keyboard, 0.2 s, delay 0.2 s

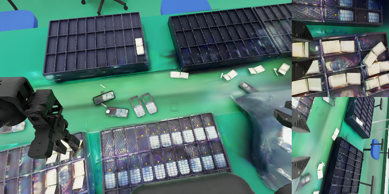R 462 513 173, -42 60 68, 86 3 50, 52. L -293 649 54, 5 94 -35, -99 1 -12, 35. Camera 782, 0 92 39, 100 0 0

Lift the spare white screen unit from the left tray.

R> x1 L> a1 r3 w6 k8 l1 x11
